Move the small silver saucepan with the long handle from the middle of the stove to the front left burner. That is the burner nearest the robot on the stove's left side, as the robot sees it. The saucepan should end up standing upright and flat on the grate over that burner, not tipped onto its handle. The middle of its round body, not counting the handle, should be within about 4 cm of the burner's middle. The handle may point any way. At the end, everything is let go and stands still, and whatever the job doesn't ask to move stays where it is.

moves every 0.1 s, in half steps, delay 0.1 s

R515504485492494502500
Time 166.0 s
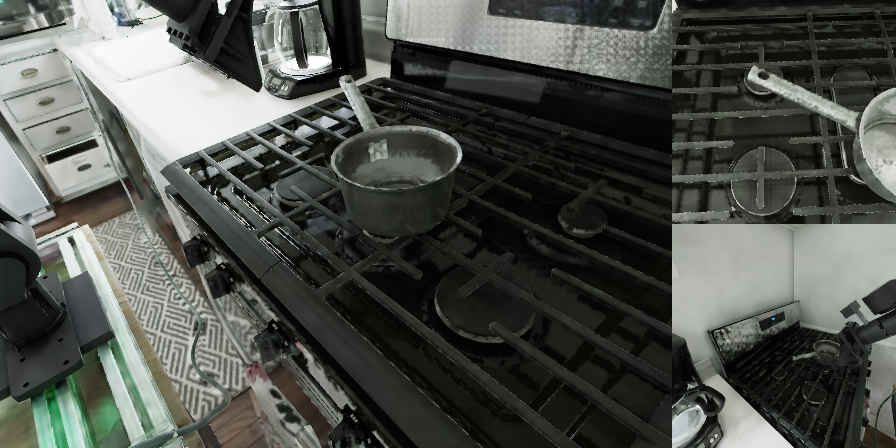C537 R464542383558570542558501419073

R530506473483486505500
R549514455471478508491
R554536443461470515491
R547562439452464522491
R535570440451462526500
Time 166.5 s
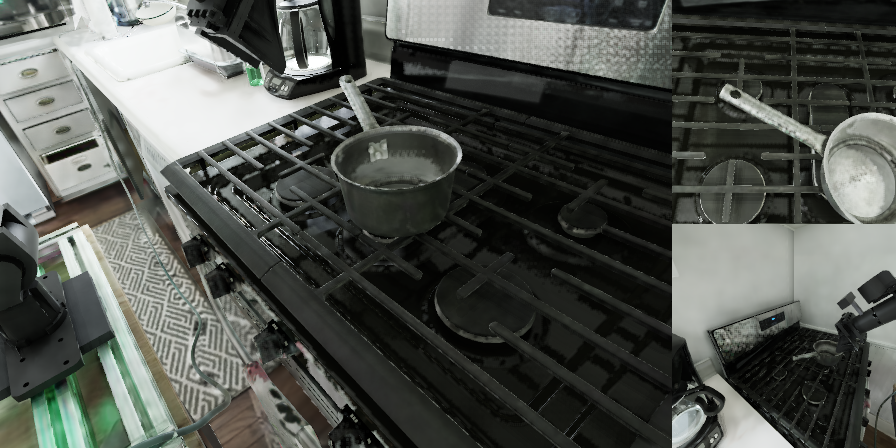C537 R478539375555574538565489425058

R516560456461468524500
R510556464467470522496
R508554469471474521495
R511554472473478520500
R509554473476482519505
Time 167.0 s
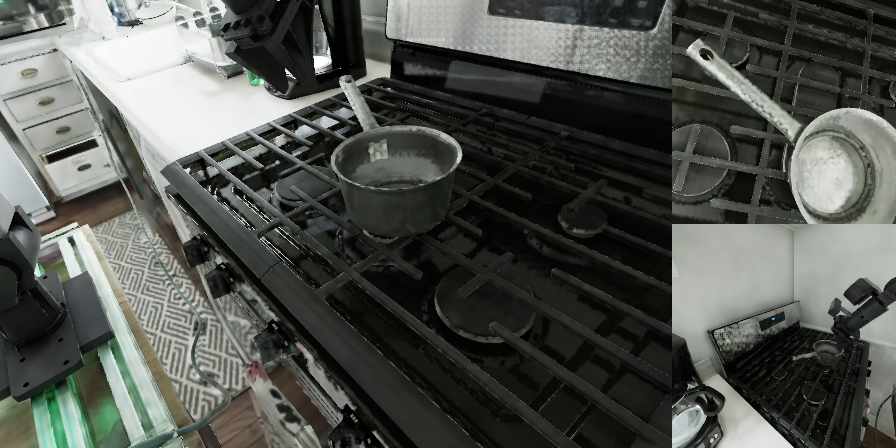C537 R484543369547582532576481437054

R503552474478484519500
R498544478482488518500
R499542484484490517500
R498544486484490517500
R500548485484492517500
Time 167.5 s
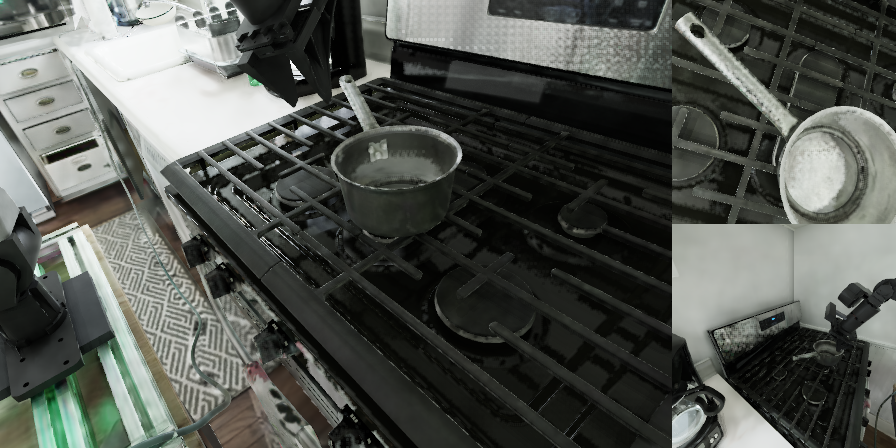C537 R486546368544585530580479444052

R498550486484492517500
R496546487484494517500
R494540487487496514500
R492536488489496513500
R492534486489498513500
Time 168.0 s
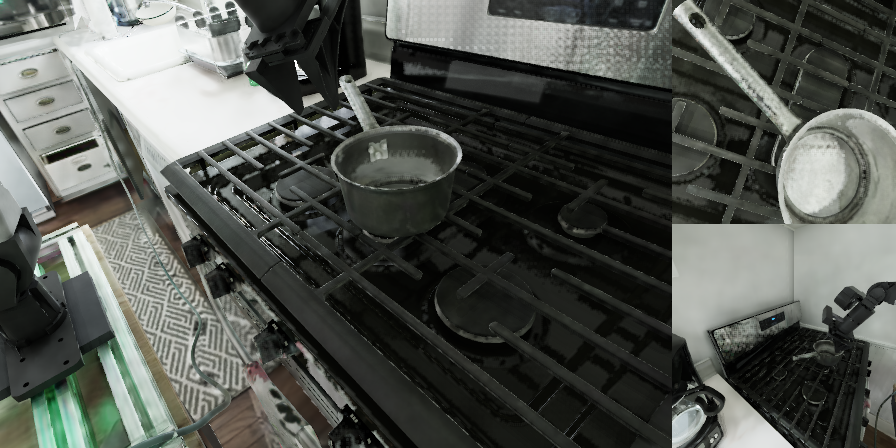C537 R487548368541586529582479447052

R490534486489498513500
R490534486489500513500
R490534486489500513500
R490530488491500513500
R493522490493500510500
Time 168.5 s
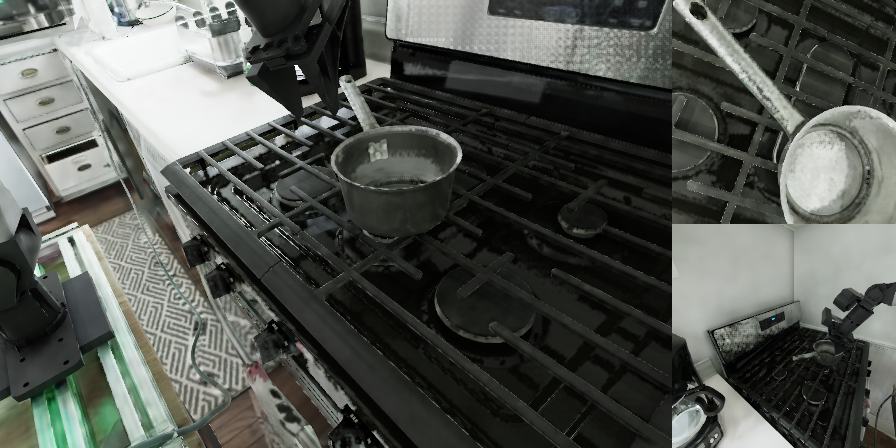C537 R487550367538589527583480448052

R495510491495500506500
R498502494
R503496497
R504496499
R504496499
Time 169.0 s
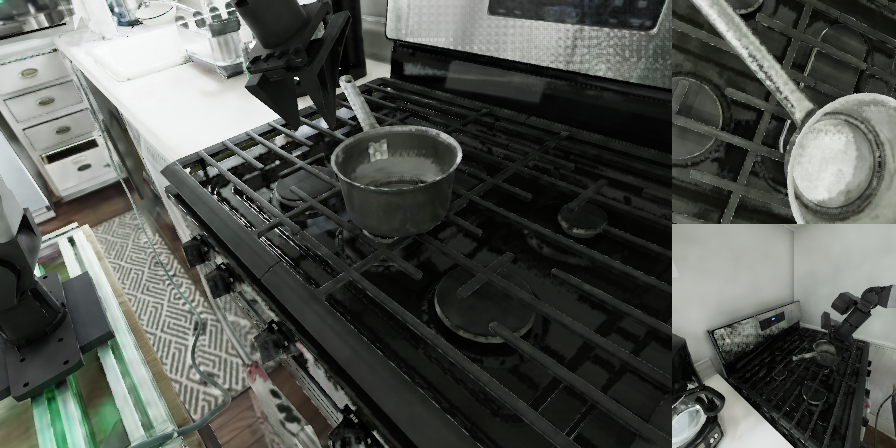C537 R486552366535590525584482449052

R502496501
R502496501
R502496501
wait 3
R512526507
R524552512
R535578519
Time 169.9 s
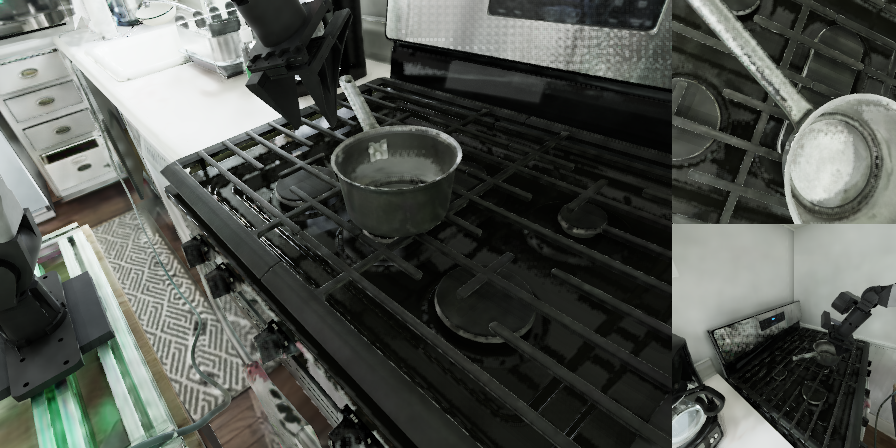C537 R487552367536590525584481448052

R540598522
R540596522
R535574521
R531554522504500493500
R521534517504500493494
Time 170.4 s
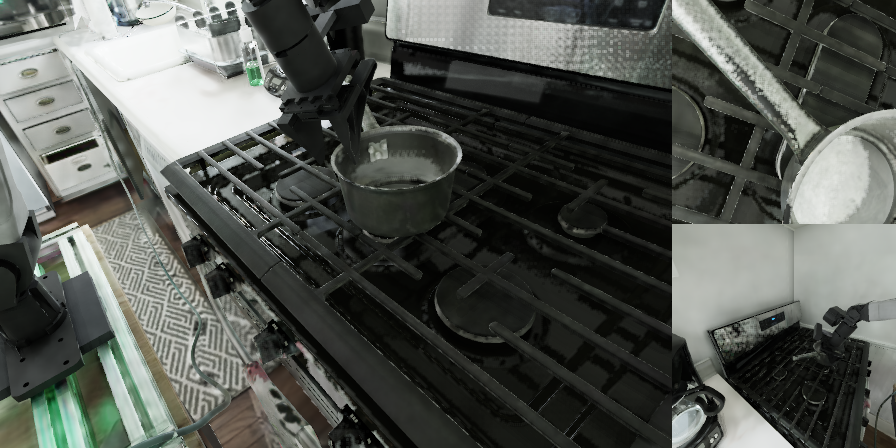C537 R493567369534591524584482448051

R514526513503500495494
R507522510501500498489
R503524510
R500524508500500500487
R498524507
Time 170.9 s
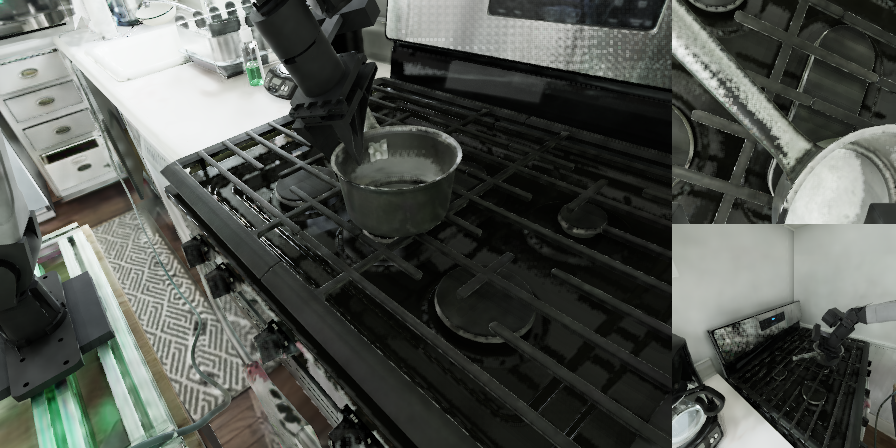C537 R495568370536590525583481448036

R498524507501500502486
R496524507
R495520506501500502472
R497514505501500502484
R499506504500502500490
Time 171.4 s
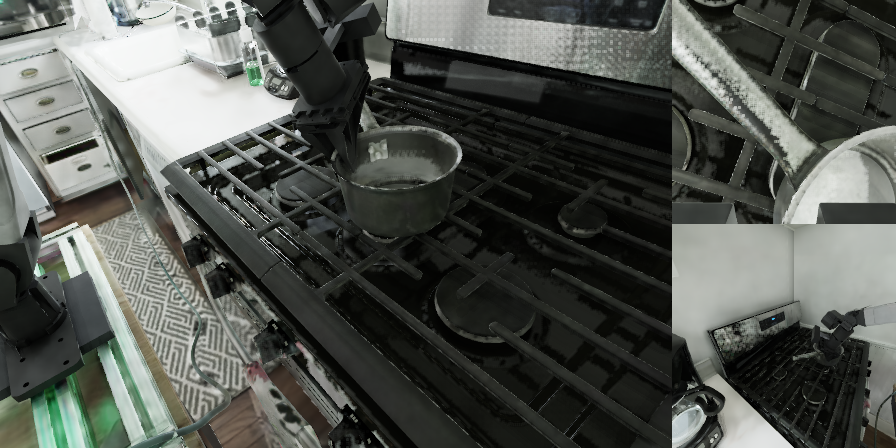C537 R495570370536590525584481448006

R499504502500502500494
R499504502500502500494
R499504502500502500494
R496482501
R496458501
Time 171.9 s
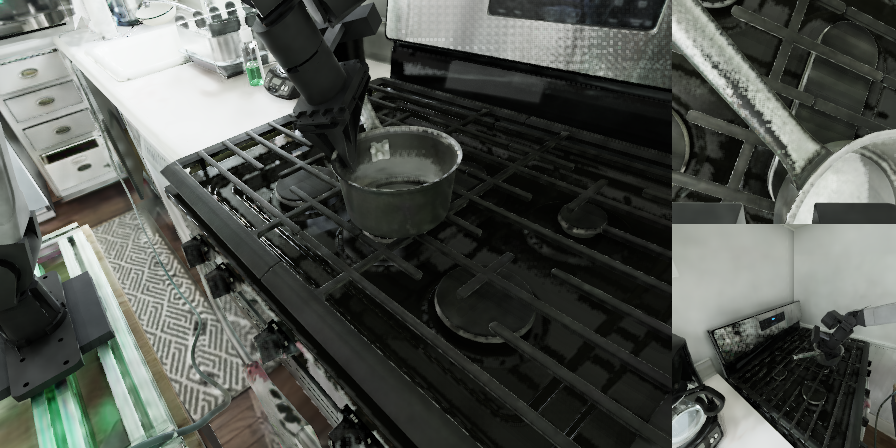C537 R495570370537590525583480448006

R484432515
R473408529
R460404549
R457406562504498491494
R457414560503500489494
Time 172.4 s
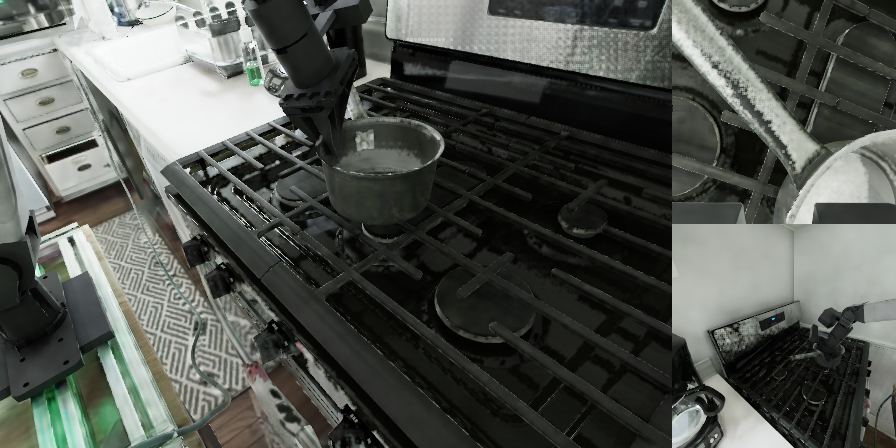C537 R488566377530592524585486449006

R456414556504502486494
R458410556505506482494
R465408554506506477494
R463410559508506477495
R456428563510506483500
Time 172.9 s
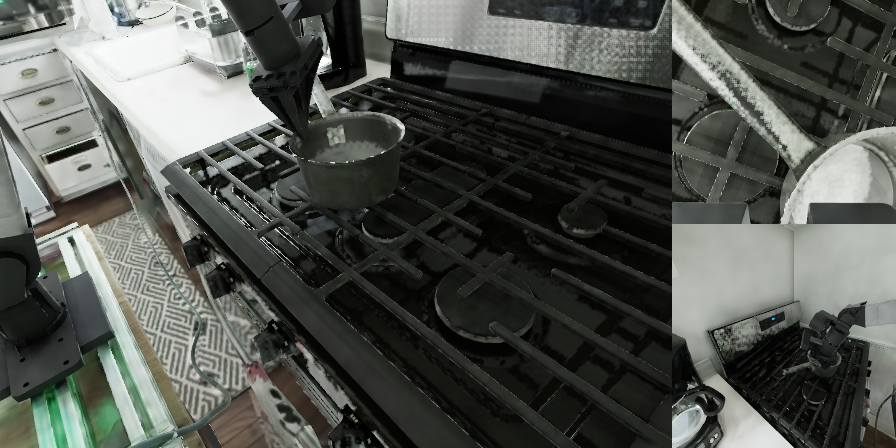C537 R478562388532592521585482450004

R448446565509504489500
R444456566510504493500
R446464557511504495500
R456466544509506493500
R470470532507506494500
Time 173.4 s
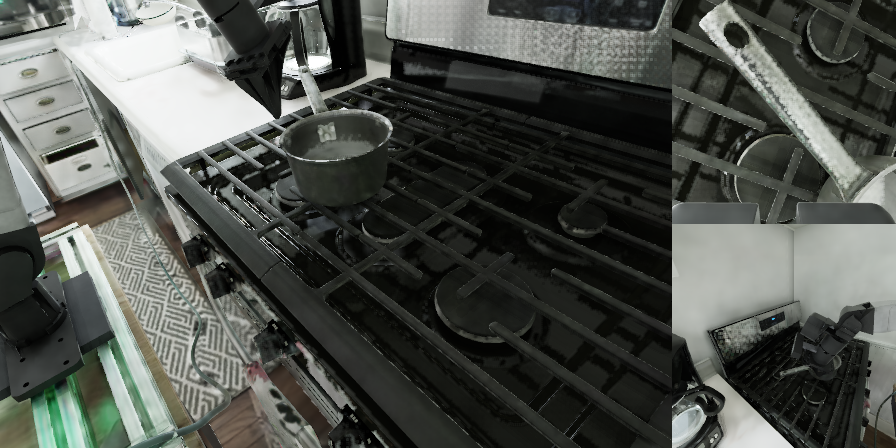C537 R467561402534591523585481451000

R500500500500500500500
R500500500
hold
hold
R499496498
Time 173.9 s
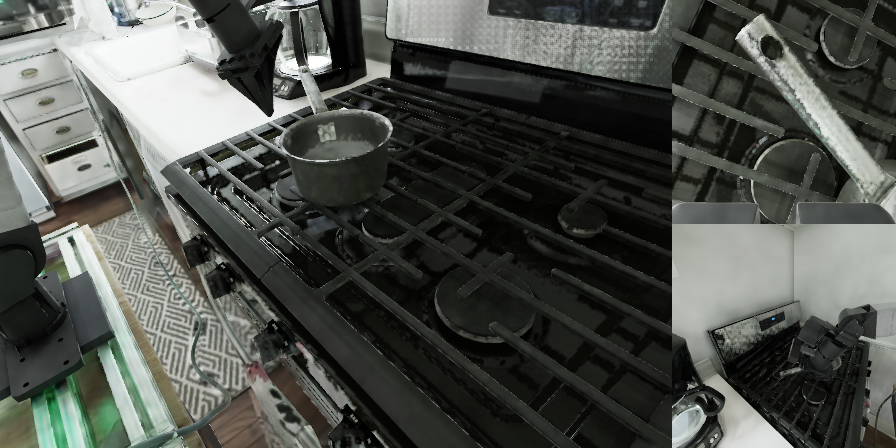C537 R465562403534591523585481451000

R501494498
R500472494500498500516
R501450489502498499516
R505432465501498498538
R508418441503498497521
R511430414503496497536
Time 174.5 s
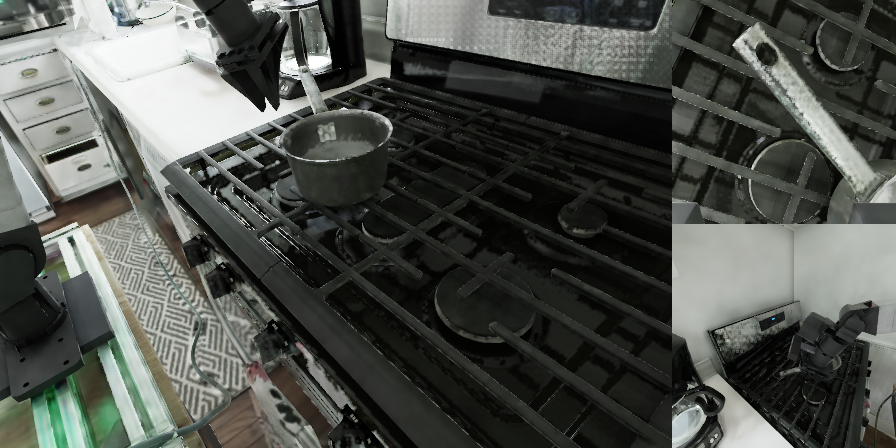C537 R467559401534591522584480450042

R507434400505494496521
R496448422507492496513
R488468437504490501509
R486484452502490501510
R491496467502490501507
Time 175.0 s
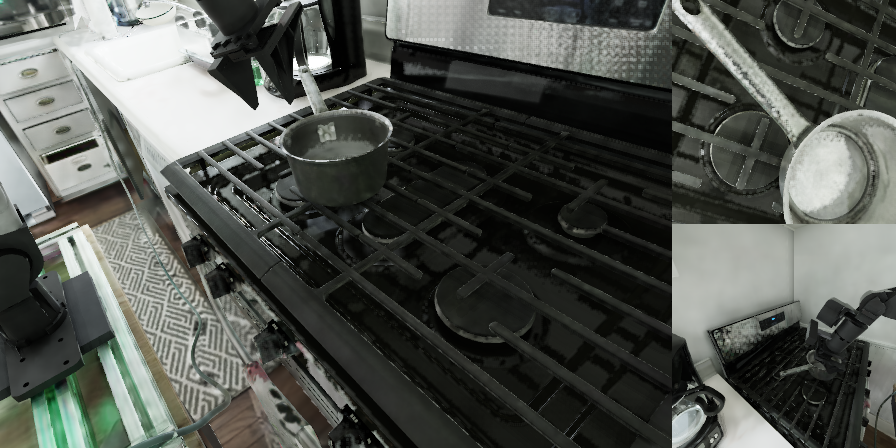C537 R470553387536590523584479449075

R495498483504492501500
R505502503508492498500
R515510515511494495500
R524528518509496495492
R531542520507496496492
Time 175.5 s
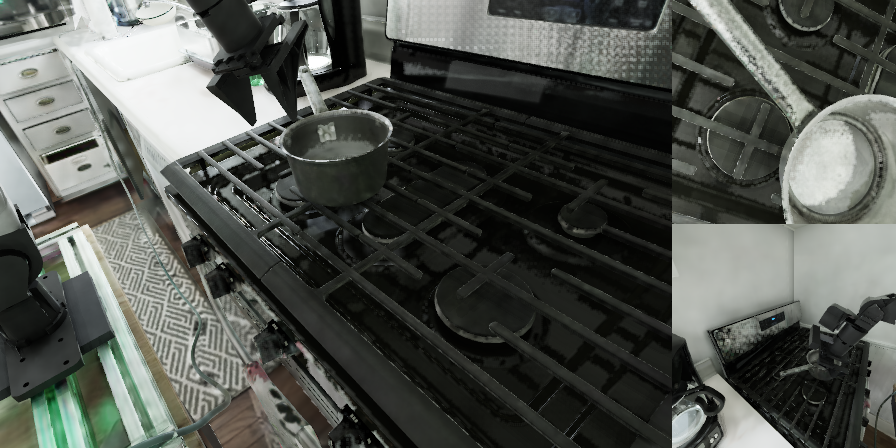C537 R470558385535591523585480451068

R534552526507496496490
R534558526506496498494
R529544521506496498487
R528526519507496496500
R521508515507498496491
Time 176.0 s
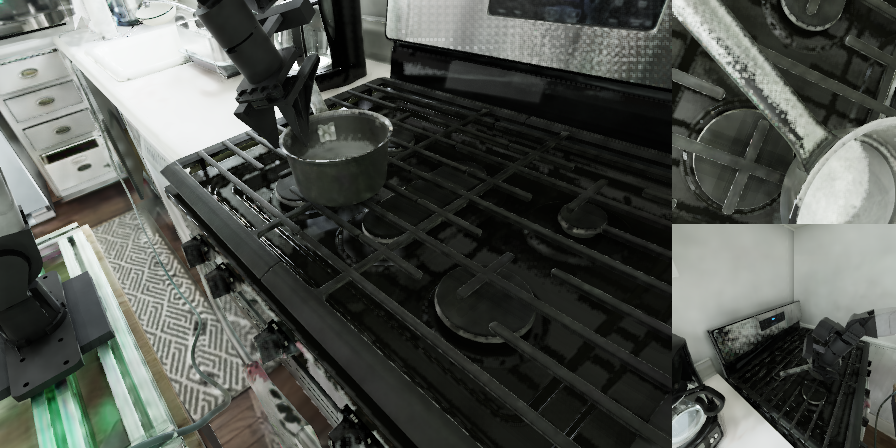C537 R475569388535591523585480451045

R515500510507498496500
R510500505506498498489
R506500505504498501494
R502502501502498501488
hold
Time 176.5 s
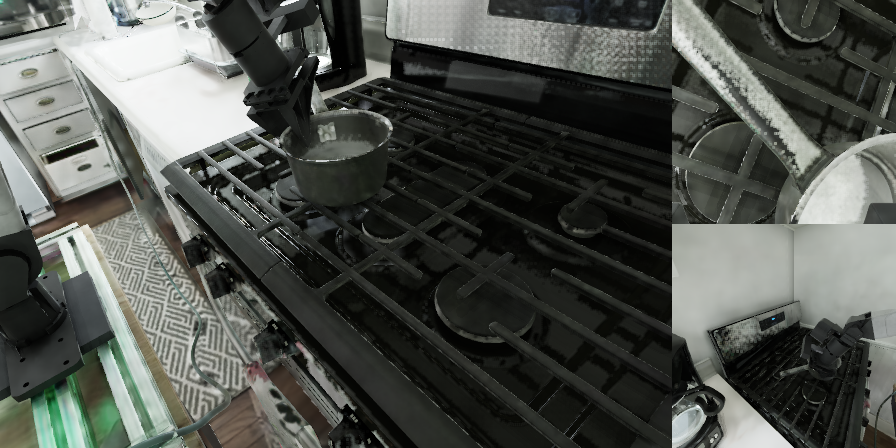C537 R476569390537590524584479451030

R502502501502498501487
hold
R502502501502498501473
R502502499502498501483
R502500499502498501490
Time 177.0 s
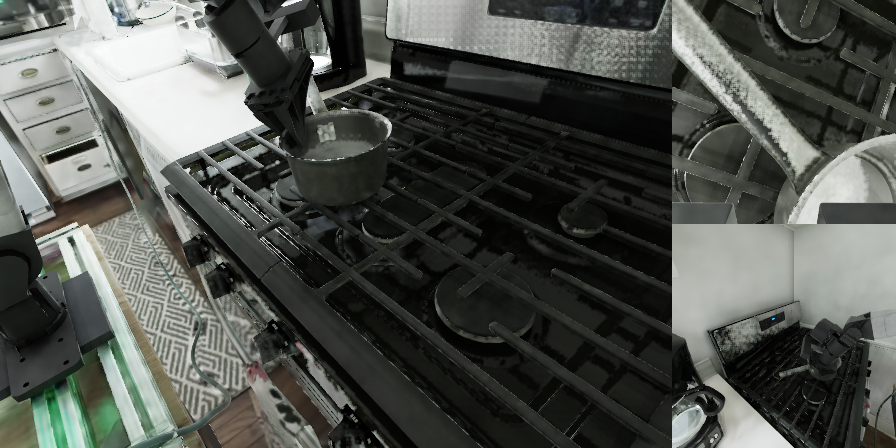C537 R477570390537590525584479450006

R498502501501496502494
R496502501501496502494
R496502501501496502494
R496480501
R496460499
